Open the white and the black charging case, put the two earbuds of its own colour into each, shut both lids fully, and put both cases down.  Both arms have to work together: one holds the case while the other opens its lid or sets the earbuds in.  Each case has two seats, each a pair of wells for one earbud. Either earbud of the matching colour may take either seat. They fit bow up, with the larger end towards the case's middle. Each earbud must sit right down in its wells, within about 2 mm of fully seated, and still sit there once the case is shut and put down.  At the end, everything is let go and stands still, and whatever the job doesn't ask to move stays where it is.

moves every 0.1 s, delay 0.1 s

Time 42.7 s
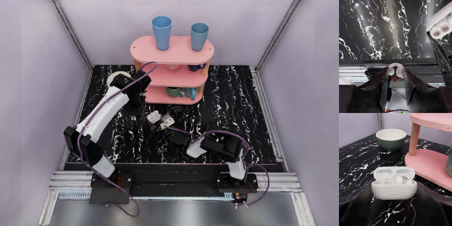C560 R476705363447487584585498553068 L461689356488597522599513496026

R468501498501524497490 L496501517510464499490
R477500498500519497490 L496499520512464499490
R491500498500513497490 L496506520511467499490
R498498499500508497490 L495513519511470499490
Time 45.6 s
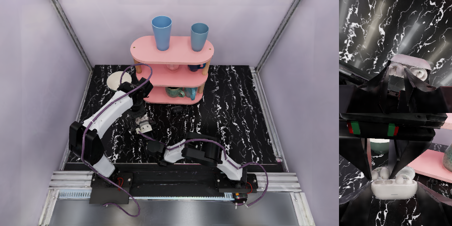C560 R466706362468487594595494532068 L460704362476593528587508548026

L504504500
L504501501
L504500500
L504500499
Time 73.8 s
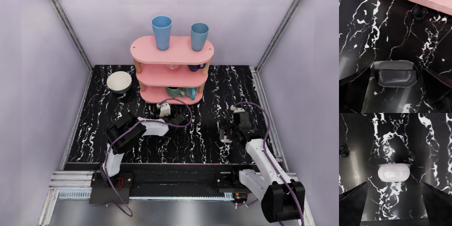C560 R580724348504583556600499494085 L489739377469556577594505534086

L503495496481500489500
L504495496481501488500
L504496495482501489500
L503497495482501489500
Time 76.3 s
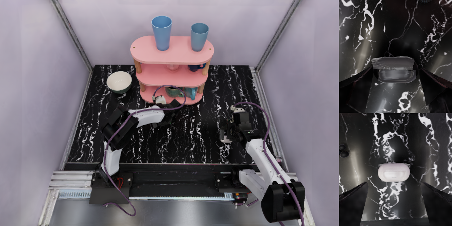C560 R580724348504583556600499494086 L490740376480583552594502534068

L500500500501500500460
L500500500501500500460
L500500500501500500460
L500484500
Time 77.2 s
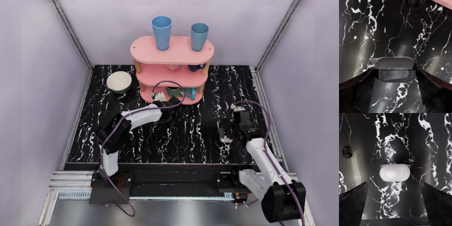C560 R579720349503581558600499496086 L491727375485580559595496530068

R459421501510482507500 L512435477545528495490
R458418491509480508500 L519432484550529493490
R454421481508478508500 L524424491554530489490
R452424477507477509500 L527416491556530487490
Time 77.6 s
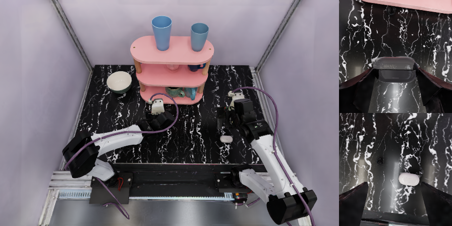C560 R566690353486570570599505515086 L492710363515549586599486492068

R443432482507475509492 L528410489557530485490
R437438489507475510492 L529405483559532484490
R427449502506475510480 L528403478559533484490
R420456513506476511486 L528399471559536483490
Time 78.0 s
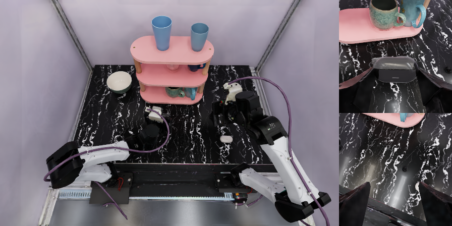C560 R548666350461559571590510542075 L497696360539511591592488462068

R413464515506477512478 L525404470554534484490
R406463515508478515487 L521412469548530485490
R406467507510479517481 L513432476536521488490
R408467501511481518490 L508455482524514491490
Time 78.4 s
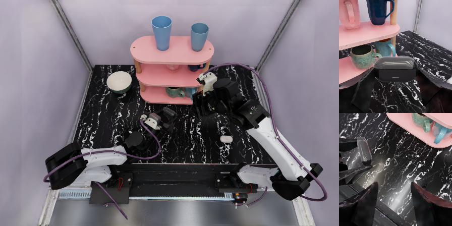C560 R525661354445557561579513559052 L502678355559476577579496438068

R434485499508487515493 L506476487514509495490
R457500499506493512500 L504488491509506498490
R479501501505498510500 L503493494506505499490
R489500501503499508500 L503495495505504499490
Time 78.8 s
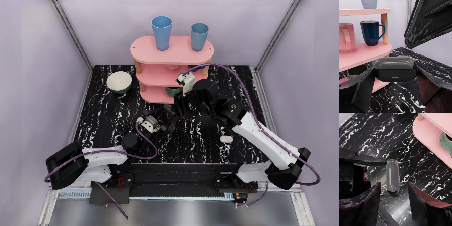C560 R506662354432549555569516570044 L504670352563463568574501433068

R493490500503500508500 L503497496503503499490
R493485499504499508500 L502497497502502499490
R495487499503499507500 L501498498
R496489498503499506500 L500498499
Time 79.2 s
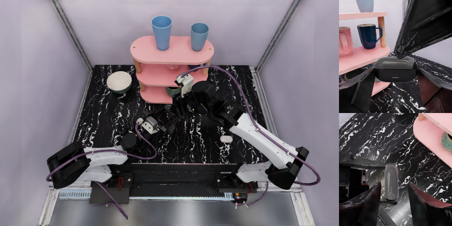C560 R505662354432547556569517570044 L504670352565461565572503431068

R496491498502499505500
R497495498501499503500
R497499499
R498503499
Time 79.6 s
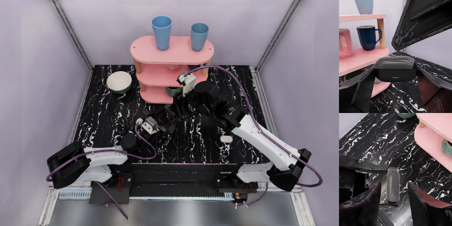C560 R505659354429542557568518571044 L504669351565460565572503430068

R499504499
R500504499
R500503499
R500503500
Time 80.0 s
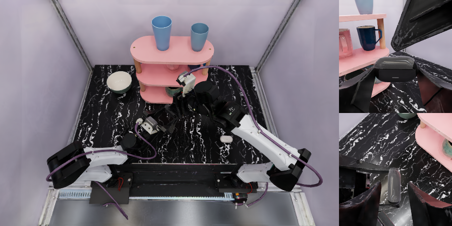C560 R505659354429542556568519571044 L504669351565460565572503430068

R500502500
R500502500
R500502500
R500502500
R500502500
R500502500
R500502500
R501502501
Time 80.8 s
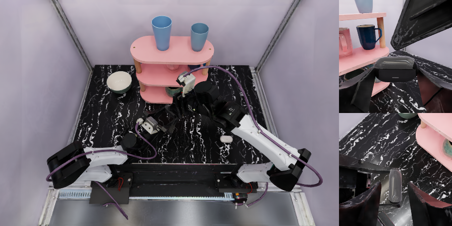C560 R504659354429542556567519571044 L504670351565461565572503430068

R501502501
R501502501
hold
hold
hold
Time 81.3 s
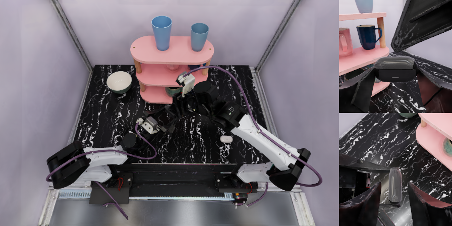C560 R504660354429543556568519571044 L504670351565461565572503431068

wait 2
R499504500
R499508500
R498511500
R498509501
R497503501
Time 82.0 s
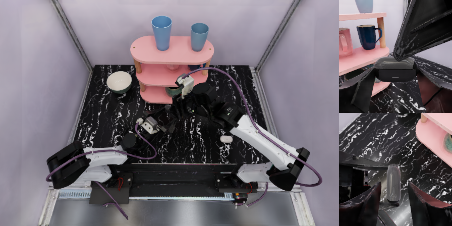C560 R505664353430546555568519571044 L504670351565461565572503431068

R496500501503500504500
R495501501503499504500
R496502500503499503500
R496497500503499504500
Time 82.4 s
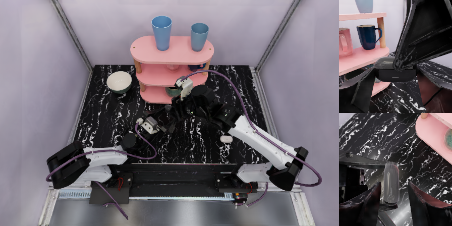C560 R505668354431547554568519571044 L504670351565461565572503431068

R496493500503499504500
R497491499503499504500
R497491499503499504500
R497491499503499504500
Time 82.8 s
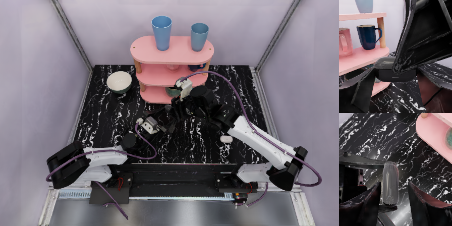C560 R504668354431547554568519571044 L504670351565461565572503431068

R497491499503499504500
R498492499503499503500
R499493498502500503500
R499495498
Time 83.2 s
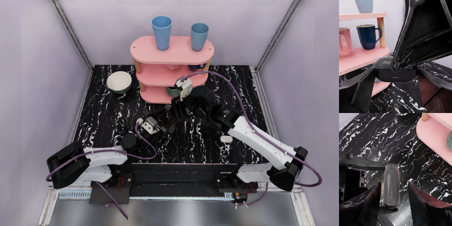C560 R504667354429544555567519572044 L504670351565461565572503431068

R500498499
hold
R501502501
R501503501
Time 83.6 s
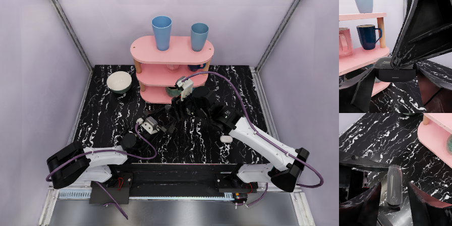C560 R503665353428542555567520572044 L504670351565461565572503431068

R501502501
R501502501
R501502501
R501502501
hold
hold
R500502500
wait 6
R500502500500500499474
R500502500500500499474
R500502500500500499481
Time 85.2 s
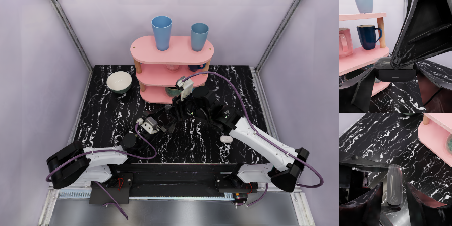C560 R503665353428542555567520572023 L504670351565461565572503431068

R500502500500500499495
R500501500500500499495
R500501500500500499495
R501501501494499504505
R502501502489499509500
R503501503481498516500
R502502502476497522500
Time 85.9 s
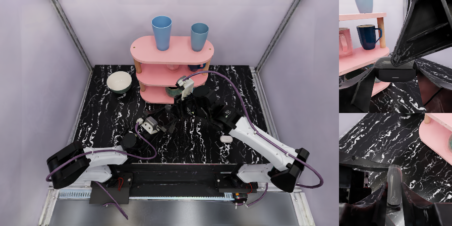C560 R504665354426542552565528571023 L504670352565461566572503431068

R502502501473497525500
R502501500471497527500
R502498499471497528500 L500495498
R502497499471496528500 L500494498502501498490
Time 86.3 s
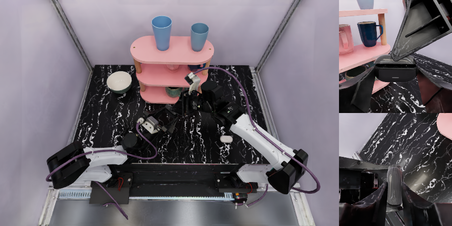C560 R505667356416535542554559559023 L504671352565463567573503431068

R502497499471496528500 L500494498502501498490
R501497498471496528500 L499494498502501498490
R501497499472496526500 L500494498502501498490
R500498499474496525500 L500494498502501498490
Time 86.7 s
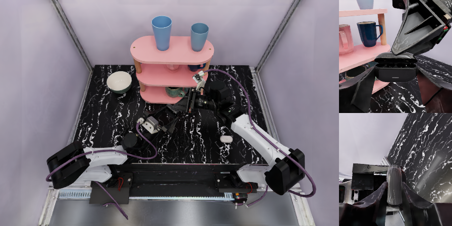C560 R506667357409522534536584540023 L504671352565463567573503431068

R500498499476495523500 L500495498
R500500499478495521500 L500496498
R500500499479496520500 L500497498
R500501499481496519500 L501498498
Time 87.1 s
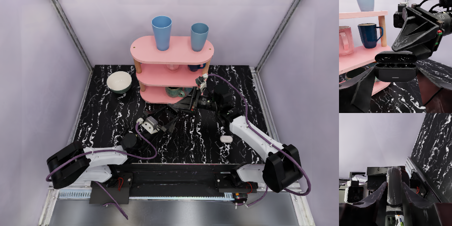C560 R506667358405509530515597520023 L504670352564462567573503432068

R501501499482496518500 L501499499
R501502500483496517500
R501502500483497516500
R501503499483497515500 L502500498
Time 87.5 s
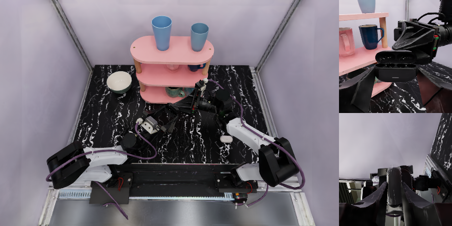C560 R507668358404497528498600503023 L504670352563461567573503432068

R502502499488497511500 L502501498
R501502498493498507500 L502501498
R501501498497498503500 L502502499
R501502498 L503503499
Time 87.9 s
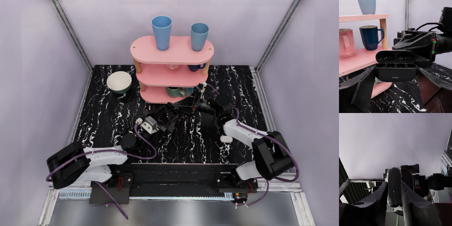C560 R507668358404491527489599493023 L503669352563460566573503432068

R501503498 L502504500
R501504499 L502505500
R500505499 L502505500
R500505500 L502505500
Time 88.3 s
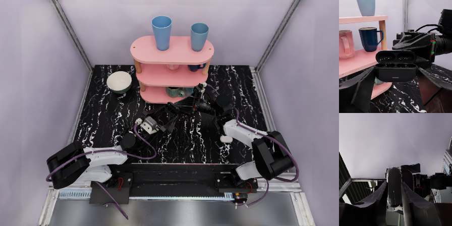C560 R507667358404490527487599493023 L504668352563459565573503431068

R500505500 L502505500
R500504500 L501505501
R500503500 L501504500
R500503500 L501503501
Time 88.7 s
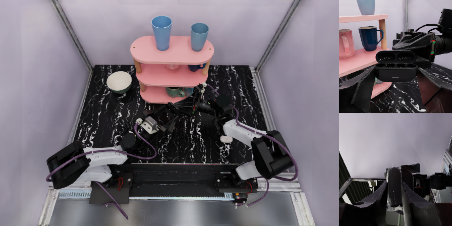C560 R507668358404490527487599493023 L504669352564460566573503431068

R500502500 L501503500
L501503500
L501502500
hold
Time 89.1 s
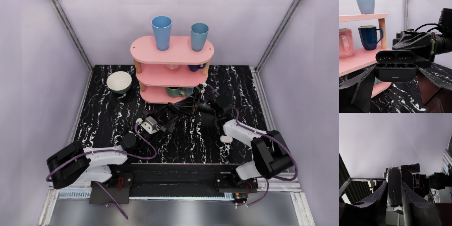C560 R507668358404490527488599493023 L504669352564460566573503431068

hold
hold
hold
hold
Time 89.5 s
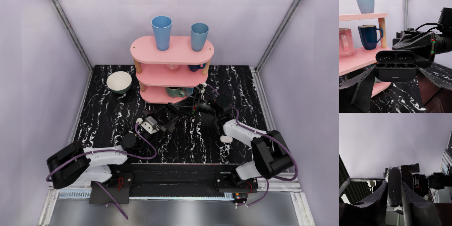C560 R507668358404490527488599493023 L504670352564461566572503431068

R500500499499500500521
R500499499499500500521
R500499499500500500518
R500495499 L495500505499496499490
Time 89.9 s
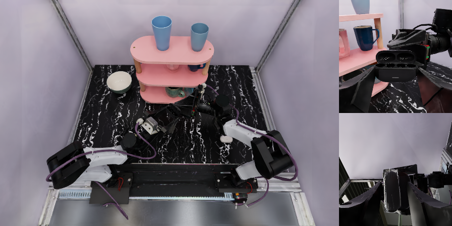C560 R507670358404493526490599490043 L505670350567461562569504428068

R500494499503501502500 L494501506499495499490
R500493499503501502500 L494501506499495499490
R500494499503501502500 L495500505499495499490
R507495507502500503500 L495500505499496499490
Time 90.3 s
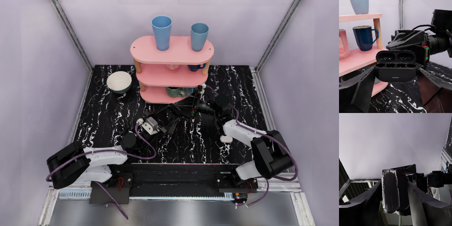C560 R507670358404493526490599490043 L505670351566461564570504429068

R515497515500500504500 L496500504499497500490
R524502525500501503500 L498500502
R531507531500502501500
R533516523509508490500 L494507493497494502490
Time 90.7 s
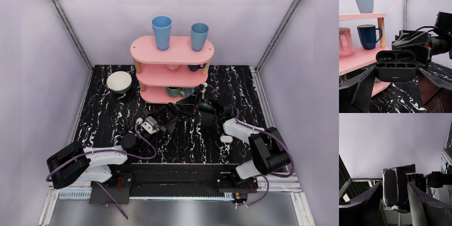C560 R512673363404492528489599490043 L504670352564461566572502431068

R532522511519513480500 L488514488493488504490
R529530501527513467500 L476535493487478507490
R530538496529513458500 L464558506482469511490
R530549499527509451500 L458577529481465514490
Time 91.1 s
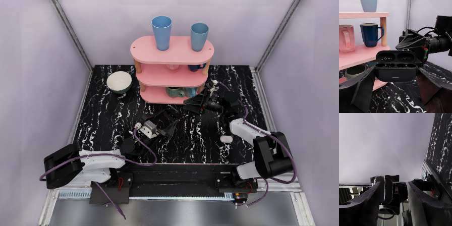C560 R519676365407501536505600508043 L502670347558463572577497436068

R531558502524506446500 L457584543482466515490
R532558503521499444500 L463569541486473511490
R534556499520494442500 L468549534491480505490
R534551495518486442500 L480522518496489499490
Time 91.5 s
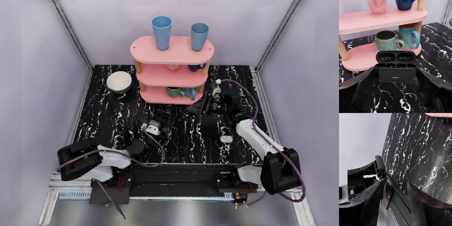C560 R526688366417532546548582531043 L492694358536485592593503464068

R533548492516481442500 L489509508498495497490
R532548491513475444500 L494503502499498497490
R534548490510472445500 L496502501
R535544490508468447505 L496503501
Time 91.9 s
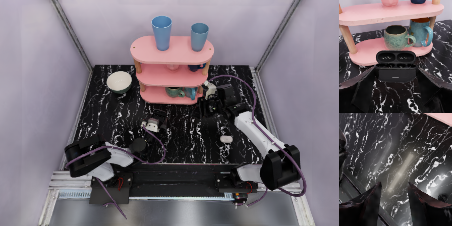C560 R532700365434563542573542554043 L489697361530487595595502470068

R534538490507465449505 L497503501
R533533491505461452500 L497504501
R533530492503459454500 L497504500
R533527492500457456500 L499503500
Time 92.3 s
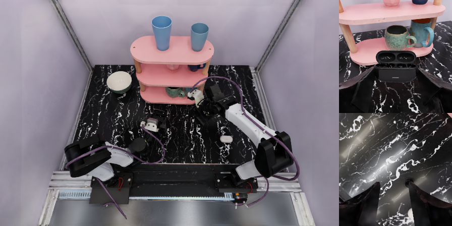C560 R540713363460588527557501582047 L488697361529487595596500471068

R533525493497455458500
R532523492494453461500
R532522493491452462500
R530526493489455467500
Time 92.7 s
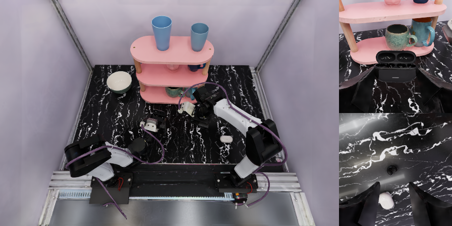C560 R546722362487598512515490598047 L488698361529487595596500471068

R527530493488458471500
R521532494491471480500
R515533494494482487500
R512524493496492492500
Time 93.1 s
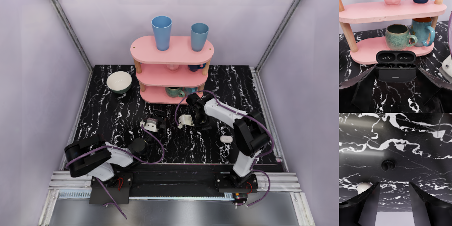C560 R551732361505600503481498598047 L488698361529487595596500471068

R507513497497496495500
R504504499498498497500
R504501498498499498500
R504501496498500497500
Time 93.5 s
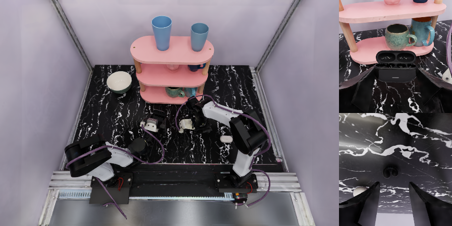C560 R551735361507600503477499597047 L488698361529487595596501471068

R505501496497501497500
R505501495497501497500
R504500495497501498500
R503499497
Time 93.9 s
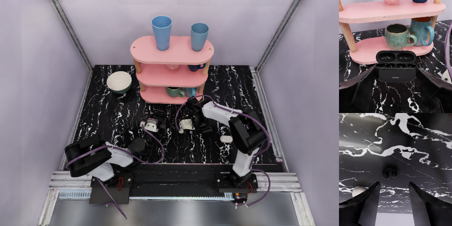C560 R552736361508600502477500597047 L488698361529487595596501471068

R502498497
R501498499
R500498500
R500498501
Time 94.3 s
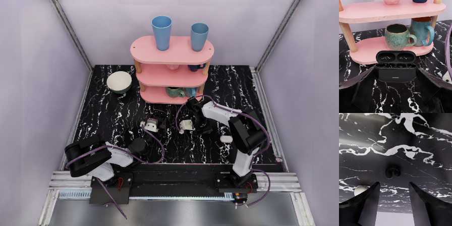C560 R552736360509600501477502597047 L488698361529487595596501471068

R500499501
R500499501
hold
R501505499501495500500
R501509498501491500500
R502512497501489500500
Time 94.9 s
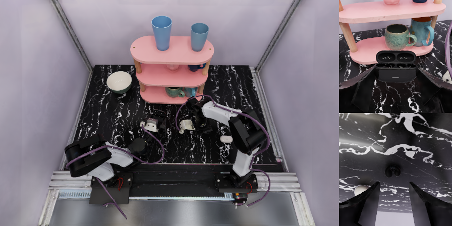C560 R552736360509600500476502597047 L488698361529487595596501471068

R502513497501490500496
R500512500502492501500
R498510503502494502500
R498511502502495502500
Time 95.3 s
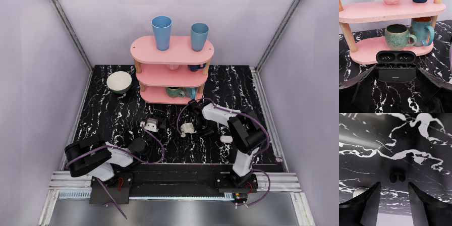C560 R553739359510600500470503595044 L488698361529487595596501471068

R499511501502496501500
R500511500501497501500
R500509499501497500500
R499507500
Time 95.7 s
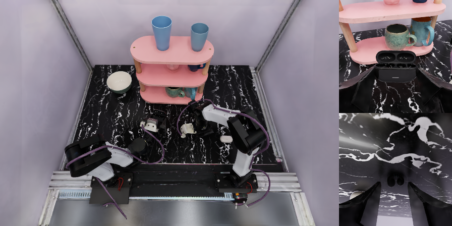C560 R553740359509600501469501595044 L488698361529487595596501471068

R500507499
R500507498
R501507498
R501506498
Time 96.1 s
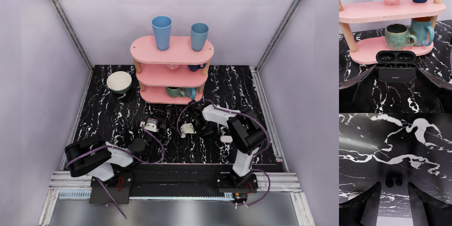C560 R553741359509600502468501595044 L488698361529487595596501471068

R500504499
hold
hold
hold
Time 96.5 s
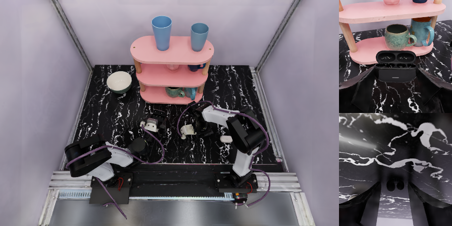C560 R553742359509600502466501594044 L488698361529487595596500471068

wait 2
R499499498
R497498498
R497498498
R498498498
